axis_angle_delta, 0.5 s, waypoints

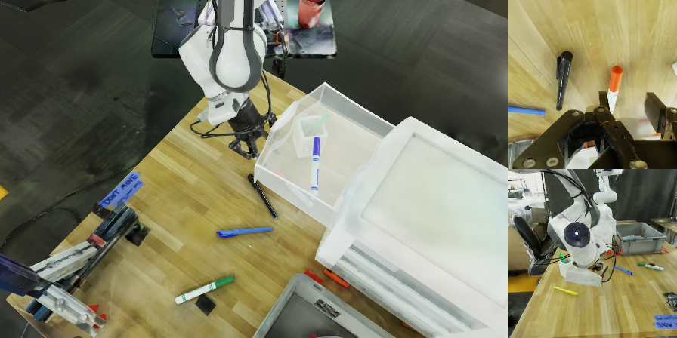R 583 76 65, 40 50 -77, -66 74 14, 36. Camera 1053 33 906, -46 1 -89, 0 100 1

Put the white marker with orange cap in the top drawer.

position: 2.1 2.6 -4.4; rotation: 0.78 -0.55 0.30 1.2; gripper: 3.5
